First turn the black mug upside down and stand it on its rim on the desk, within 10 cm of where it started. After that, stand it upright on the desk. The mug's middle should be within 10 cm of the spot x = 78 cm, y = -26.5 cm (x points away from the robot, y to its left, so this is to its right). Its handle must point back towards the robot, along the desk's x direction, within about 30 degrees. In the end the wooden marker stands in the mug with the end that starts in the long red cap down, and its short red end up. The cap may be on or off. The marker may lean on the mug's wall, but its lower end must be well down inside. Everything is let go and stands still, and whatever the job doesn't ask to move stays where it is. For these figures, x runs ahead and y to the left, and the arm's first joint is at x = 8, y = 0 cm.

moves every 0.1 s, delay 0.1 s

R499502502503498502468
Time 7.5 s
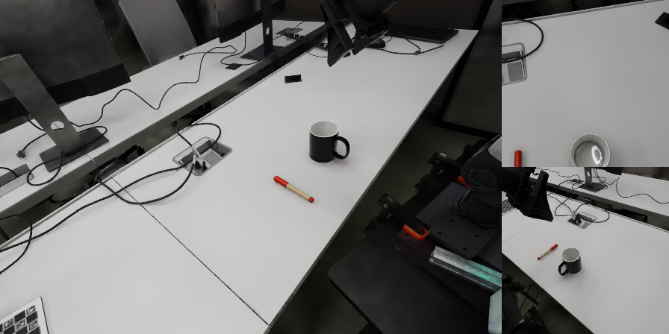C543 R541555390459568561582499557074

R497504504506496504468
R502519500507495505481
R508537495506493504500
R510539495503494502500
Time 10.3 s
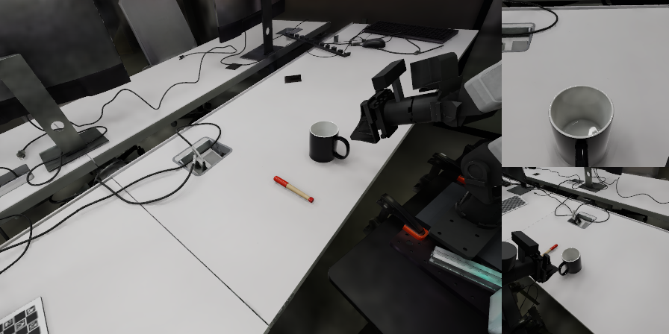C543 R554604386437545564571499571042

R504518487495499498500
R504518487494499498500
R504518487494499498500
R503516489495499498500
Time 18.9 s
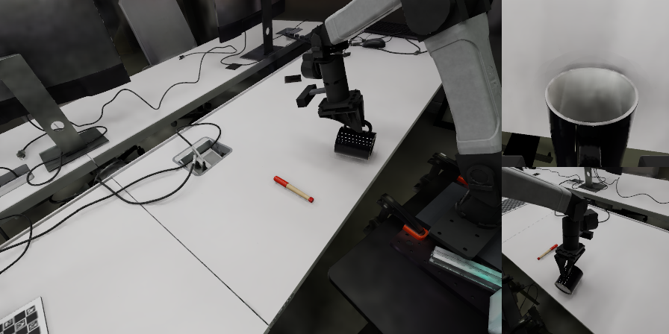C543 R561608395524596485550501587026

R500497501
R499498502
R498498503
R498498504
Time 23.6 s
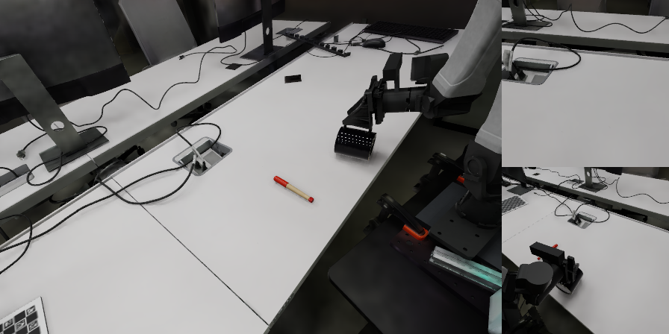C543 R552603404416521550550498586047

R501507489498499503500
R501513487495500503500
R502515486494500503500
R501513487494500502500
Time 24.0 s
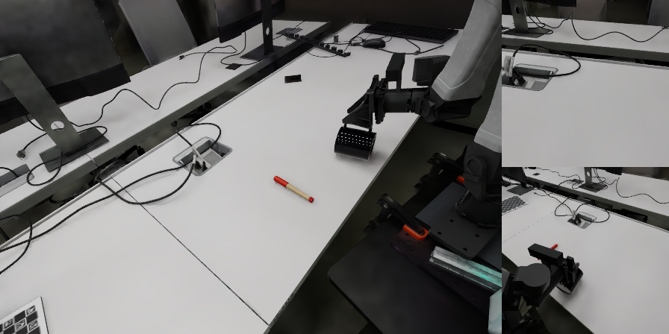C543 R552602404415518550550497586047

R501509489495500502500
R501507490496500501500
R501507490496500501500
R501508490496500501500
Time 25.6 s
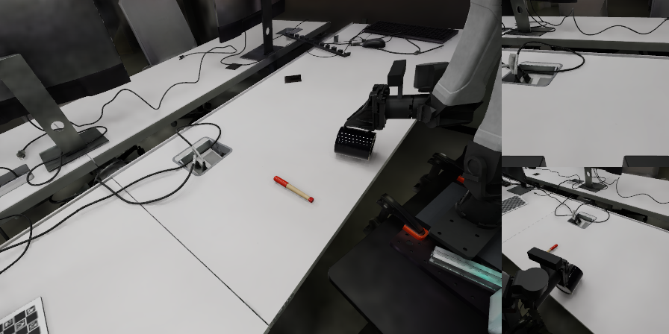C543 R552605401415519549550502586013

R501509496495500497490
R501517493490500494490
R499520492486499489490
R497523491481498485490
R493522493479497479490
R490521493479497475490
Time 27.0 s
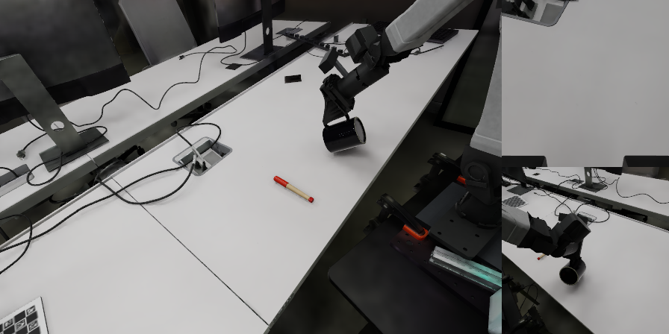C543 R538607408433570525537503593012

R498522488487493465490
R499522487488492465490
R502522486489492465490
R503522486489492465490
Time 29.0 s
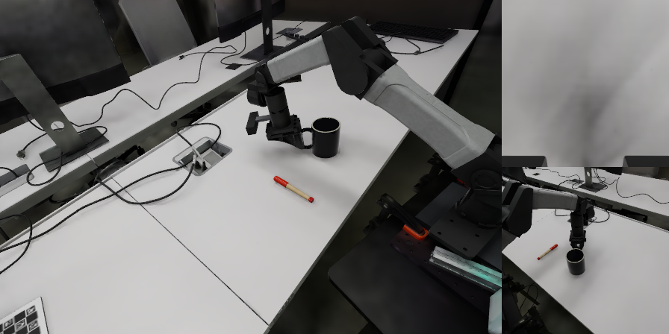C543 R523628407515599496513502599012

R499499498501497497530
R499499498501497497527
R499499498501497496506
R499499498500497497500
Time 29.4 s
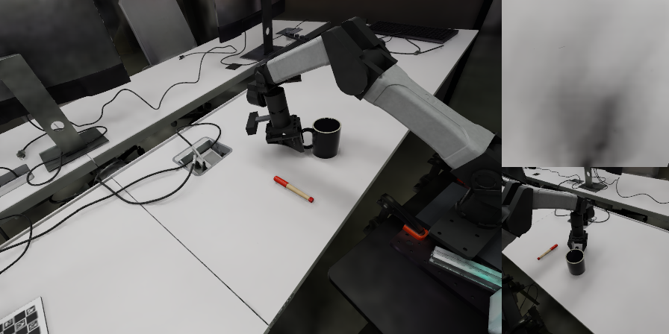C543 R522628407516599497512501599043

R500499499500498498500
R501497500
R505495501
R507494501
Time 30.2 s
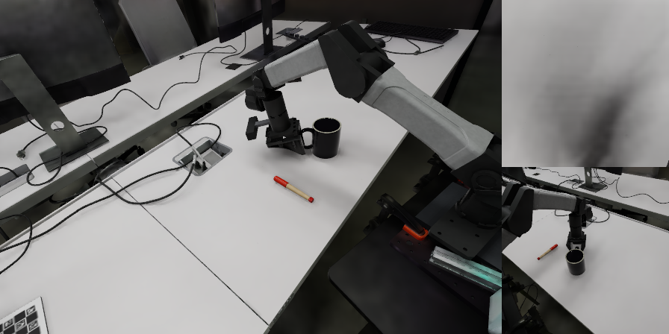C543 R523629406520598496511502599043

R501493502
R501493502
R500492503
R497490505503500503500
R496489507503500503500
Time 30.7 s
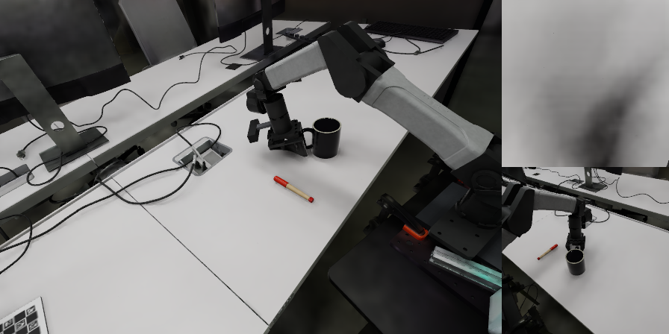C543 R525630404521597494510504599043

R496490507503500503500
R497495505
R498499503
hold
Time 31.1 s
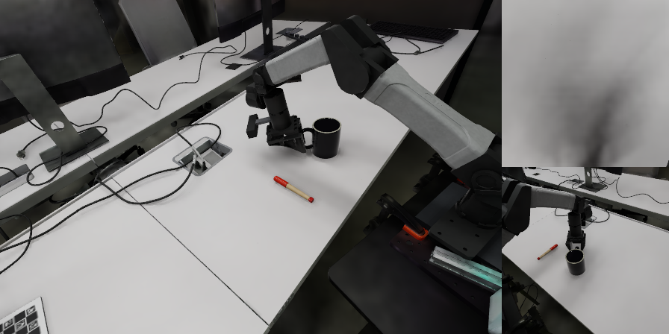C543 R524627406519598497510501600043

hold
hold
hold
R501501500499500500460
R501501500499500500460
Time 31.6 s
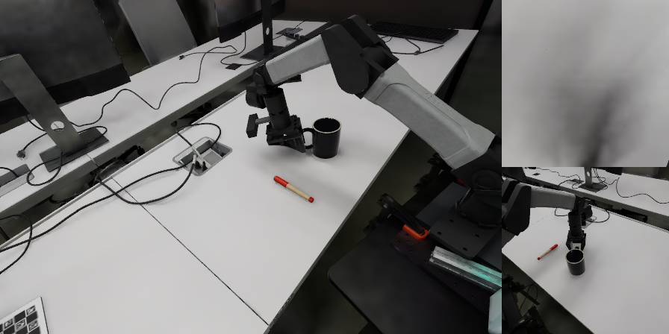C543 R523627406519598497510501600028

R501501500500500500472
R500501499500500500487
R500501499500500499487
R500501499500500499487
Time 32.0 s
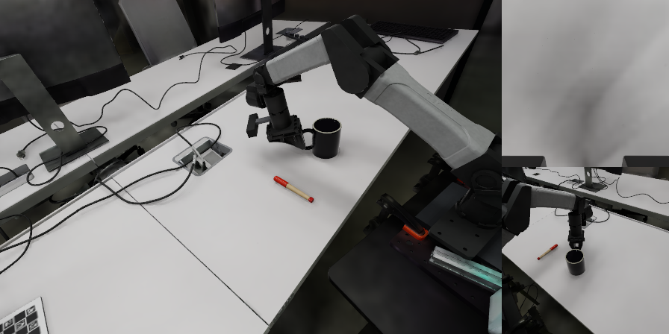C543 R524627406518598497510501600013

R492500504501501508490
R485499509503501516490
R487491510504503524490
R490482511505504529490
R493478511505505532490
R494477511505505533490
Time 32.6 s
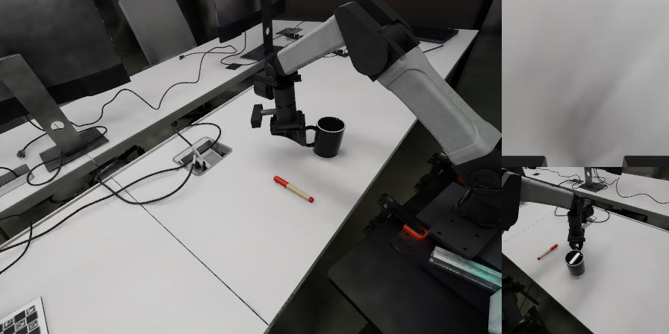C543 R525624407502600500513500599012

R496477509506504533490
R496477508506503532490
R497477506507502532490
R498477506507502532490
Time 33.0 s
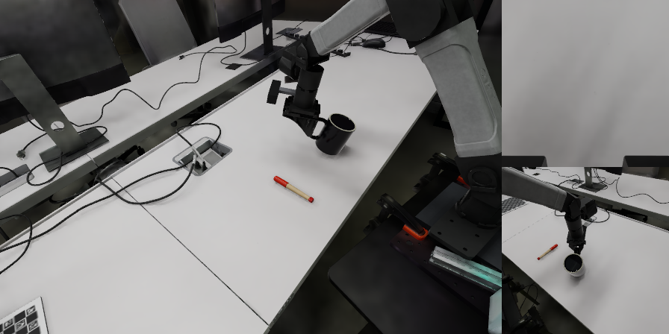C543 R529616409471595507522500597012

R500477504508501532490
R501477504509501532490
R503478503510501531490
R503478502510501531490
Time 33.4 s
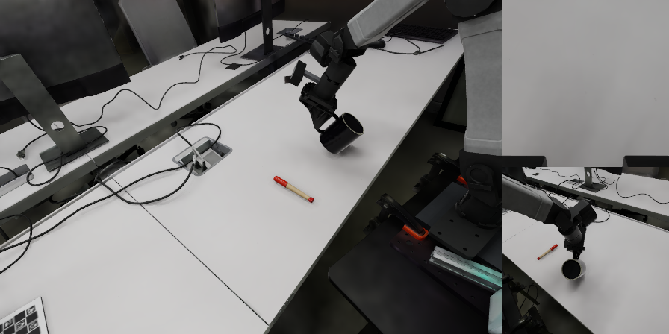C543 R534611409449585515528500596012

R505479502511501531490
R506479501512501531490
R507479501513501531490
R507479500514501531490
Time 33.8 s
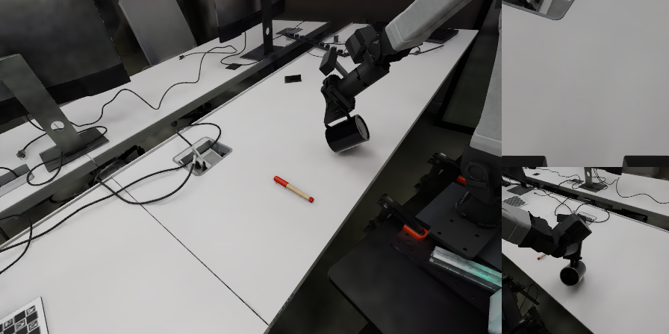C543 R540607408430566526533499594012

R508479499515500530490
R509478498516500529490
R511482495515500527490
R512485492515500525490
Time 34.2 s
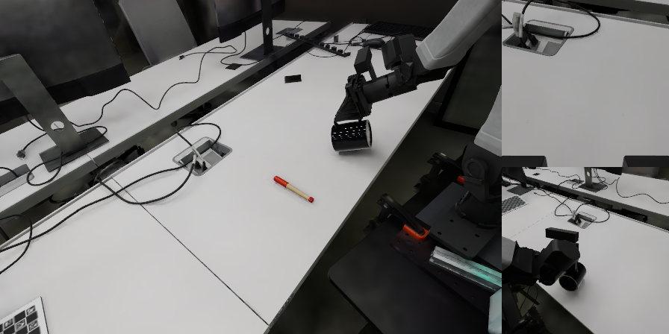C543 R547605406417542537540498592012

R510492491511500520490
R507498490507499517490
R503504490502499512490
R501509489499499508490
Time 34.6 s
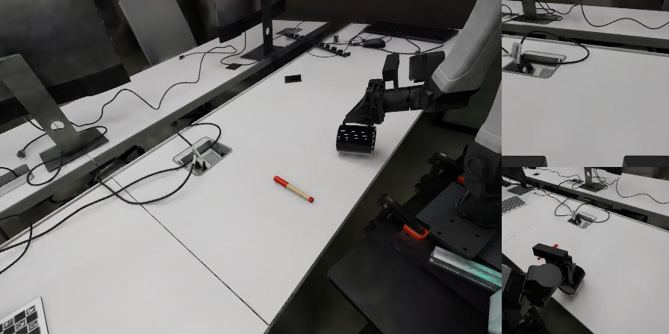C543 R553604404413522545545498589012

R500516486493499503514
R500524482487499498513
R501527479483499492512
R503528478480500487500
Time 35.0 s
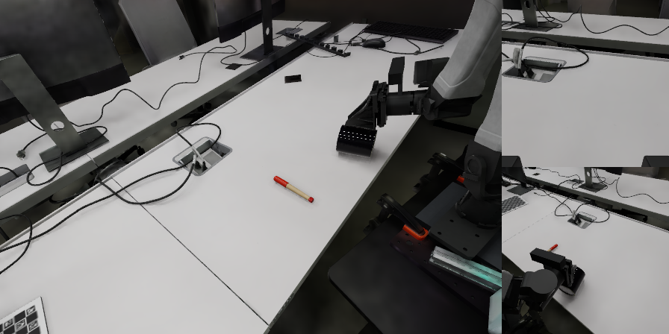C543 R554607402413524544546502589025

R504519483482500482500
R505513488483500479500
R504512489483499476500
R506514486481500474500
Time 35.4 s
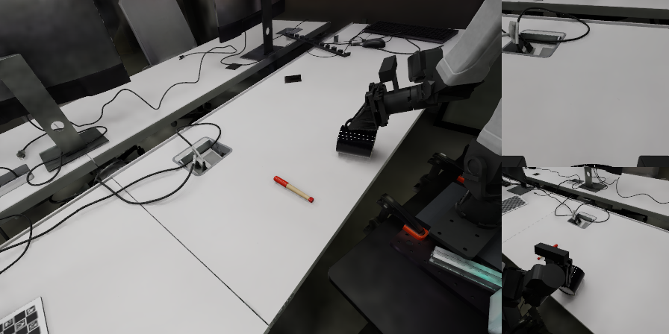C543 R555607401418539542547502588025

R507516484480500473500
R508515482480500472500
R509513482480500472500
R510511483481500472500
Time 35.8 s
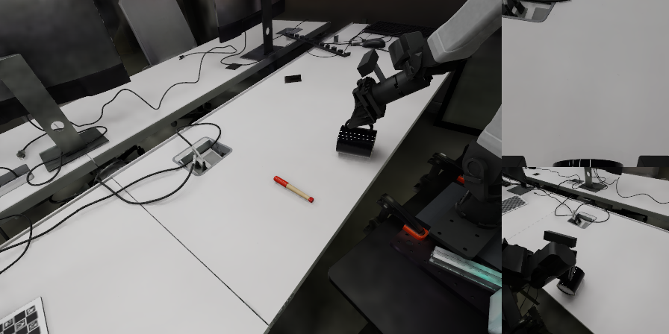C543 R555608402430562536546501589025

R511509483481500472500
R512511483481501471500
R512515481480501471500
R513518479478501470500
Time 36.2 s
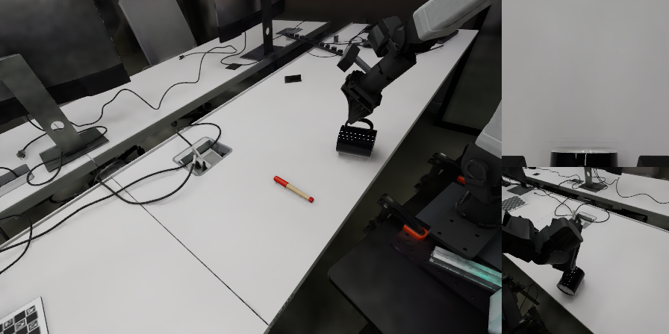C543 R556605402447580529546498589025

R514518478478501470500
R514514479478502470500
R510513483483502477500
R507512485486502483500
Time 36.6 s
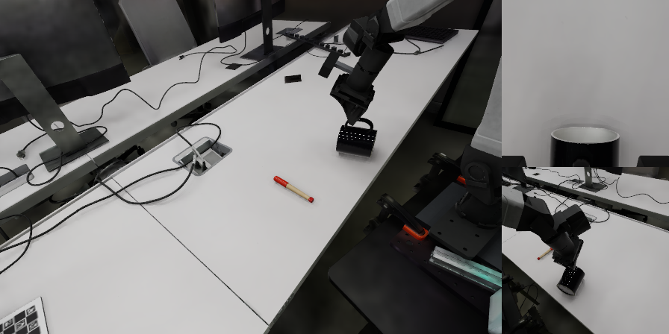C543 R556605402468593518544498590025

R504512487489501488500
R501511491490501491500
R497510494492500493500
R495509495493500494500
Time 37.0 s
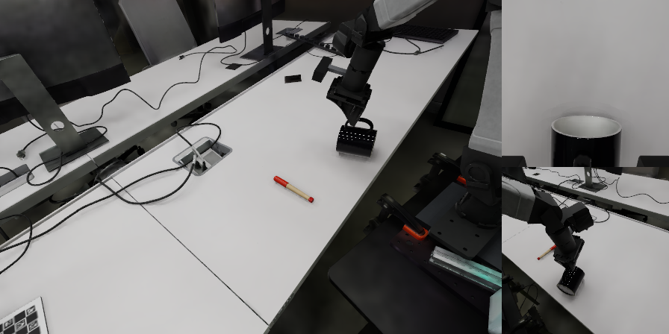C543 R557606402478597513543498590025

R497510493493501495500
R498510492493501496500
R499511491493501497500
R499511491494501497500
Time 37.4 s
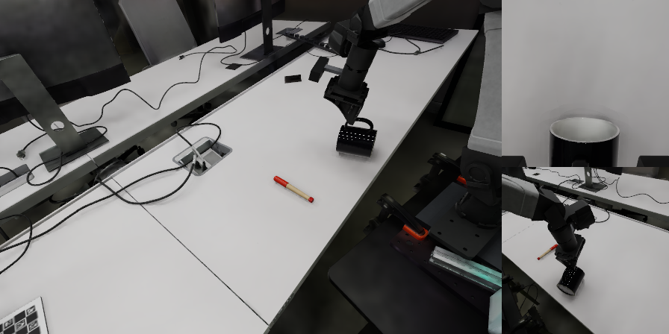C543 R556605402480597512543498590025

R499511492494501497500
R499511492494501497500
R499509493495501498500
R499505495497501499500
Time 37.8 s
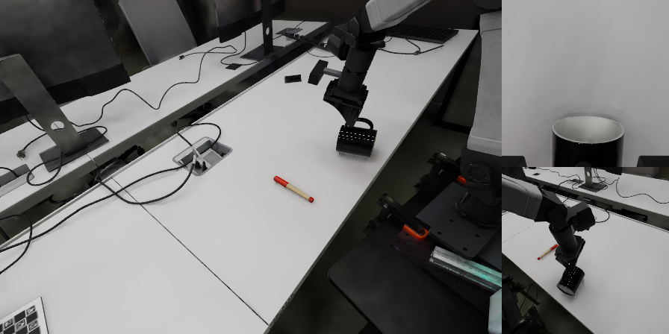C543 R556607401481598509543500590025

R499501498
hold
hold
hold
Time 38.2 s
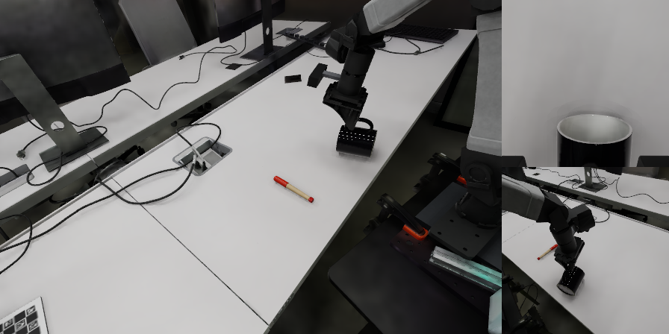C543 R556608400482598507544502590025

R506500496497500494511
R512499491493501488511
R513499491490501482506
R513499492488501477500
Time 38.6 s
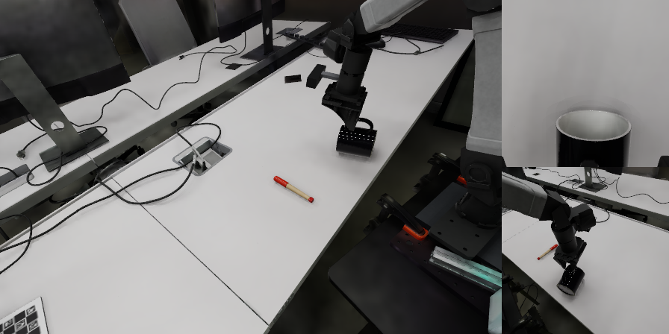C543 R557608400488599504544501590037

R509501496488501477500
R507501498488500478500
R506501498490500482500
R506500499492500485500
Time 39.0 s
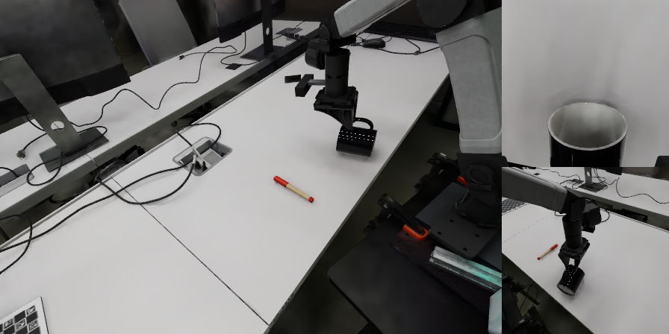C543 R556609402508600495544501590036

R506499498494500489500
R504500499496500493500
R504500498498500496464
R503500497498500497464
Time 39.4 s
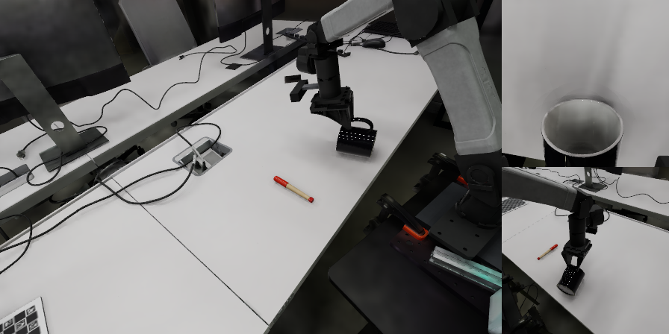C543 R556609403517598491544501590029

R502501497499500498478
R502501498499500498488
R502501498499500499488
R502501498499500499488
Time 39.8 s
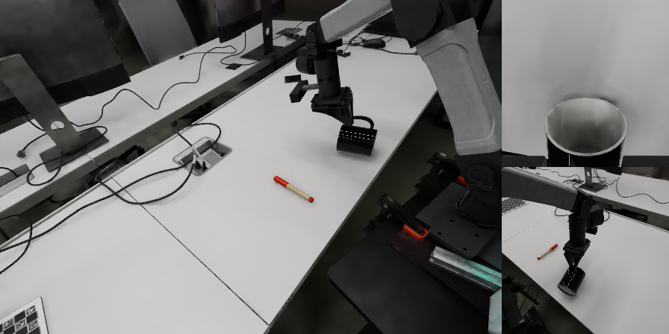C543 R556609403518598490544501590012

R499494499499500501490
R495488500499500504490
R496478507503503511490
R499469513507505517490
R501465520511507522490
R502459530516509526490
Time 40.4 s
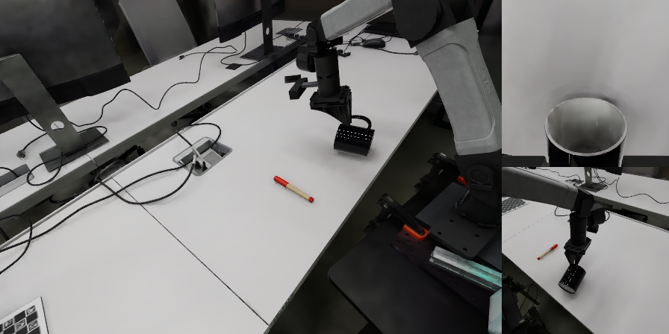C543 R555608404512599490546503589012

R502459538520509528490
R499463540521508528490
R497470540521507527490
R494473542522506527490
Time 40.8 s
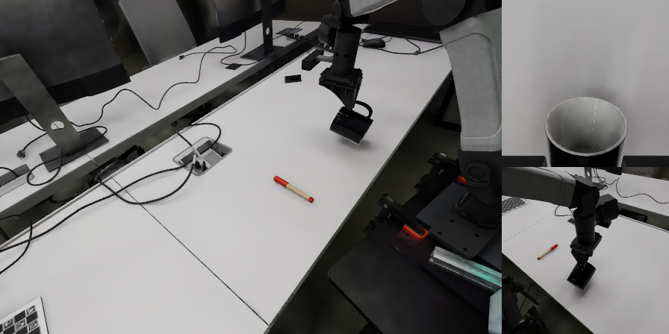C543 R558601415489599505558503581012

R492473546524506527490
R492469550526507527490
R491466555529508527490
R490464559530508527490
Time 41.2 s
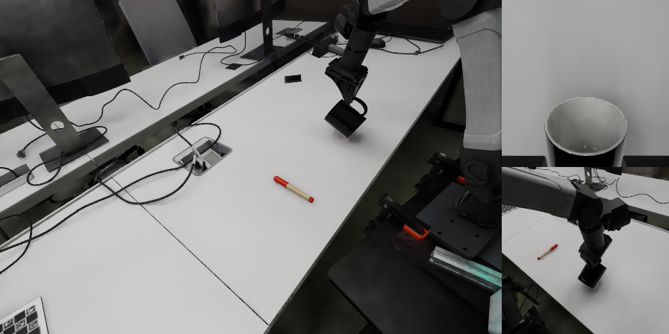C543 R559603424472594520565504576012

R489462561532508527490
R488460563533508527490
R488459565535508526490
R488459567536508525490
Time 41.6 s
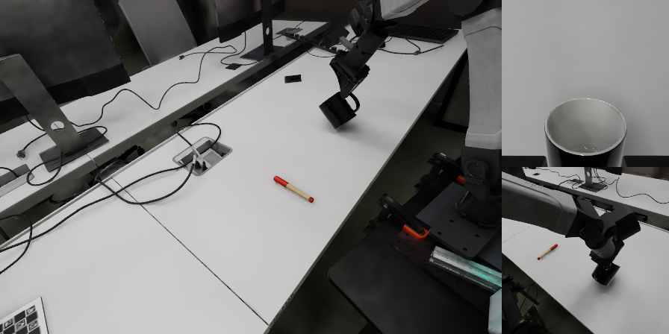C543 R559604435461584537572503569012

R489459569537508525490
R489460570537508525490
R489464571537508524490
R490471569536508522490
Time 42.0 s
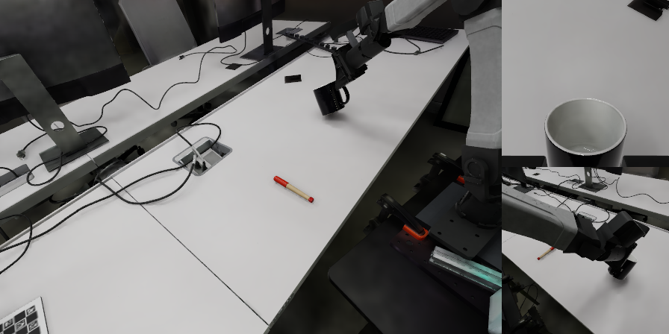C543 R557602452453563562581501559012

R490477562533507520490
R491476555530505517490
R494470548528504515490
R496465542526503512490
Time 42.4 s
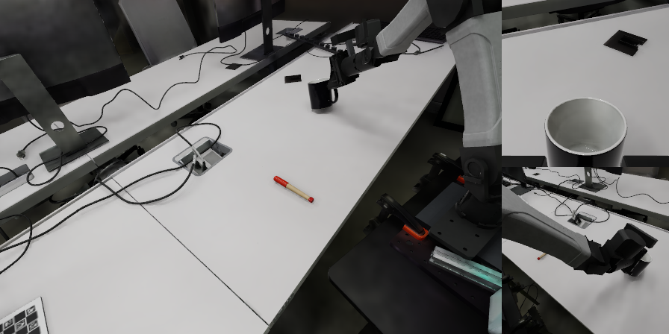C543 R554609463452548573585504553012

R497465538524503509490
R498465535522503507490
R499465531520502506490
R500465528519502505490
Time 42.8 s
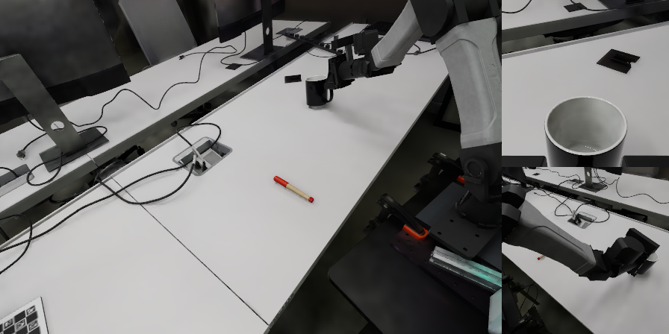C543 R553611470451538579586505551012

R500467524517501505490
R500469522515500504490
R500471520514500503490
R500472518513500503490
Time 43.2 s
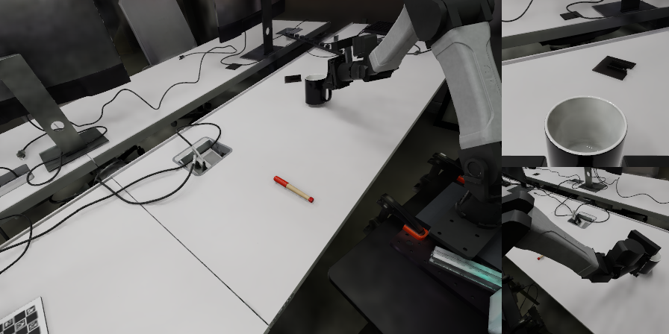C543 R553612473452534581587505550012

R500471516513499502490
R501471515512500502490
R501471514512500502490
R502471514512500502490
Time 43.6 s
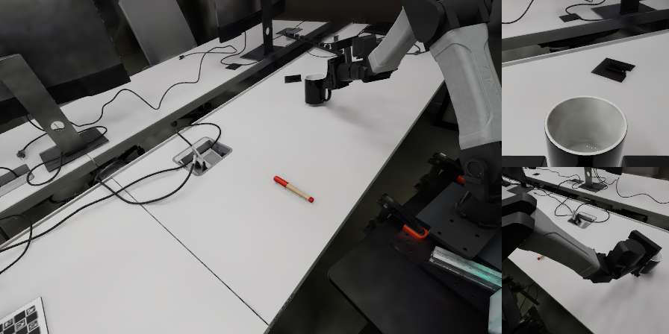C543 R553612474452533581587505549012

R502471514512500502490
R502471514512500502490
R500471513512499502490
R499471512511499502490
R499472512511499502490
R499473511510499502490
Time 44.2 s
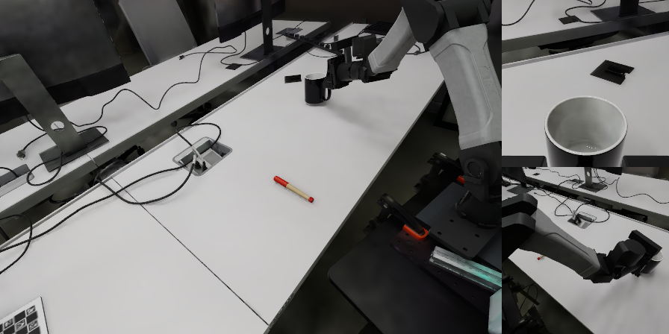C543 R553611474452532582587504549012

R499478508509499501490
R500484505506499501490
R500490502503499501490
R500494500
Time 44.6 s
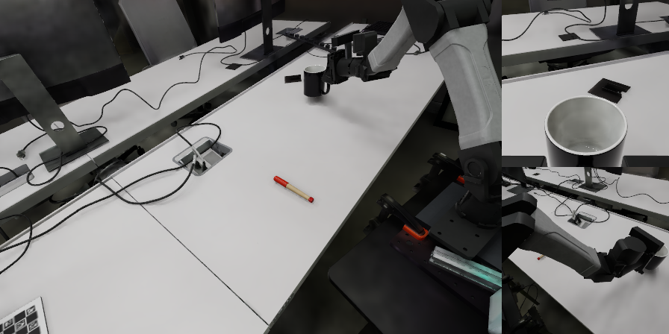C543 R552606477452525584587501550012

R500496499
R500496499
R500497499
R500497500
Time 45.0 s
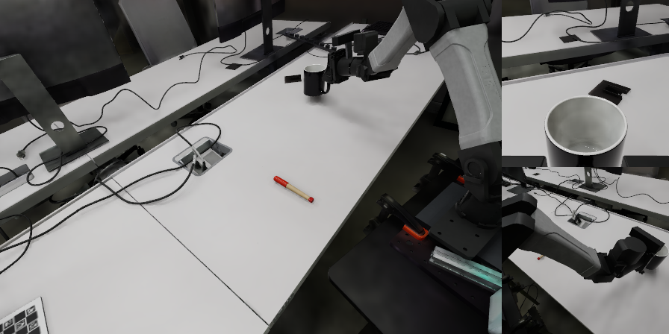C543 R552606477451524584586501550012

R500497500
R500497500
R500497500
R500497500
R500497500
R500497500
R500497500
R500500500501501500490
R500503501502500500490
R501510500
R501517500
R501519499
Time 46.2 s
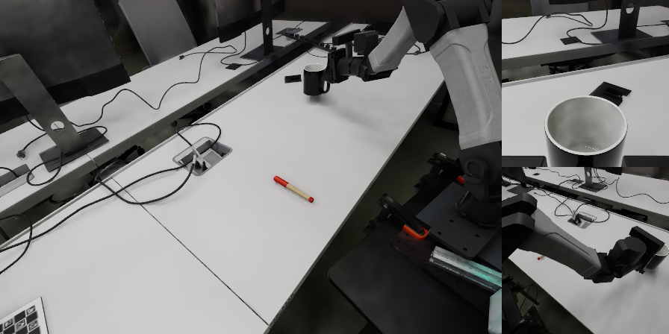C543 R552605478451522584586501550012

R501528497
R501535495
R501541494496500499490
R502543493495500499490
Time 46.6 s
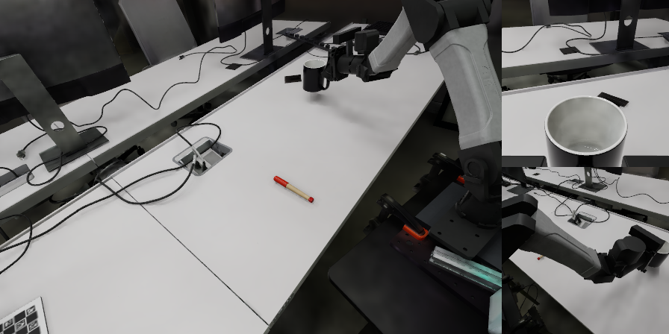C543 R552603479451518585586499550012

R502544492494500499490
R502542492494500499490
R502541492495500499490
R501540492495500499490
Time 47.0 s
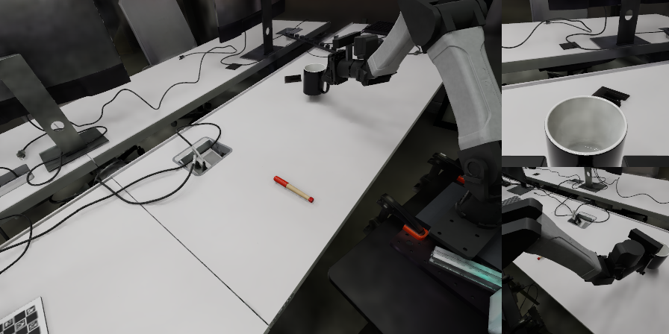C543 R552607478451520585586500550012

R501540492495500499490
R501538492495500499530
R501536492495500499530
R501534492495500499527
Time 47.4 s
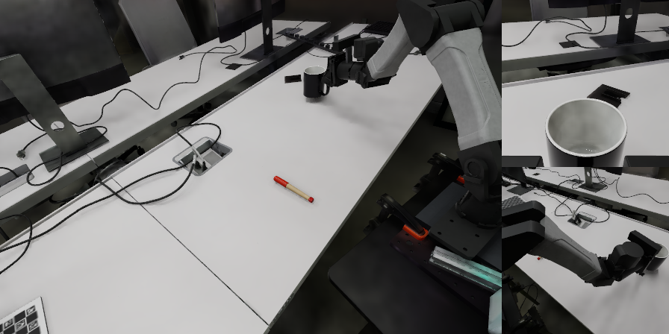C543 R552607479451518585586499550025

R502545489490501498506
R503552487487501498500
R503554486485501498500
R503554486485501498500
